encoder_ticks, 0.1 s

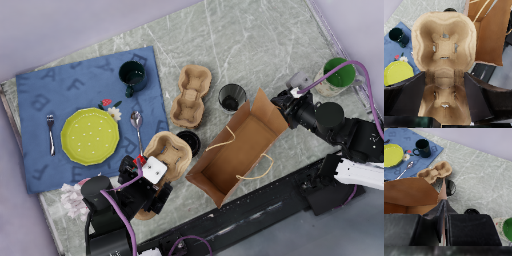R joints 39 54 73 -44 16 7, 236 -164 352, 86 34 -39, 37 -93 0, 3. L joints -6 68 107 -86 43 36, 185 185 399, 43 -73 -54, -86 -51 0, 70. Camera 66 139 1309, 20 -8 -98, -42 -91 -1
2489,2658,2882,1545,2226,2131,3,1979,2825,3263,1068,2533,2455,70

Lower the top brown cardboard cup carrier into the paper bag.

2492,2663,2882,1551,2234,2130,2,1976,2821,3258,1066,2539,2454,55
